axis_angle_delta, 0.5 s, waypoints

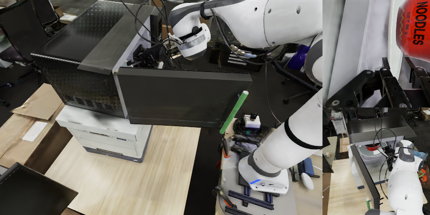R 660 -138 388, 83 42 -38, 33 19 93, 27. Camera 345 390 863, 19 -58 -79, -95 -32 0

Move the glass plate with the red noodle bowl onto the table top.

position: 0.4 1.8 0.3; rotation: 0.47 -0.28 0.84 3.6; gripper: 0.0
